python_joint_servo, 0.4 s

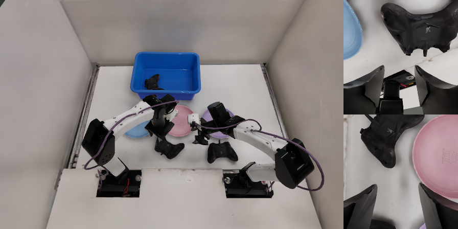R joints 36 76 44 -20 -43 -41, 188 -46 109, -4 82 -57, 100 4 -1, 64. L joints -42 90 71 -68 1 -6, 181 132 109, 2 -5 -100, -59 -81 3, 51. Camera -175 39 967, 49 2 -87, 3 -100 -1
right.servo_j([0.630, 1.319, 0.760, -0.343, -0.757, -0.723])
right.gripper.move(0.064)
left.servo_j([-0.738, 1.578, 1.238, -1.186, 0.017, -0.100])
left.gripper.move(0.051)

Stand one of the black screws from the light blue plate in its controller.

right.servo_j([0.770, 1.713, 1.086, -0.603, -1.039, -1.183])
right.gripper.move(0.065)
left.servo_j([-0.517, 1.650, 1.344, -1.275, 0.005, -0.647])
left.gripper.move(0.039)
